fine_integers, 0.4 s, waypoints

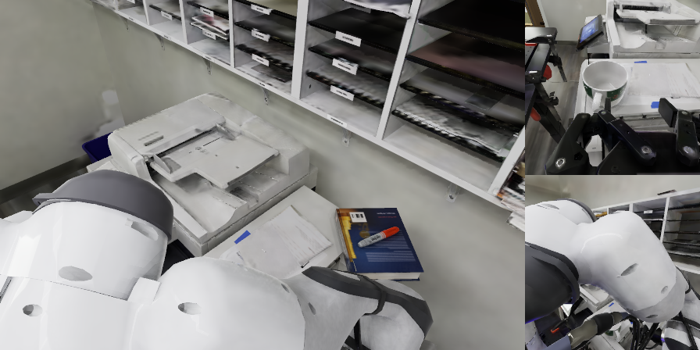R 394 -274 137, 19 86 -47, 98 -19 4, 70. Camera 46 -489 864, 57 49 -65, 65 -76 0
39434,-27404,13677,-17200,-14638,-10790,7000

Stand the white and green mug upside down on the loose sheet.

33293,-24552,7386,-14465,-10320,-14512,7662
